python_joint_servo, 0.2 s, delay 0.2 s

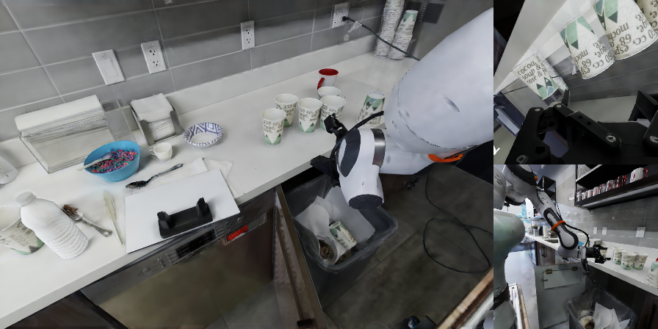R joints 73 40 -63 -139 -116 131 -145, 596 -95 112, 76 -65 -2, 54 62 57, 88. Camera 173 502 538, 66 -36 -66, -52 -85 -6
arm.servo_j([1.278, 0.695, -1.102, -2.426, -2.031, 2.281, -2.536])
arm.gripper.move(0.088)

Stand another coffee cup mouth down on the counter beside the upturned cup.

arm.servo_j([1.282, 0.647, -1.083, -2.304, -1.816, 2.369, -2.628])
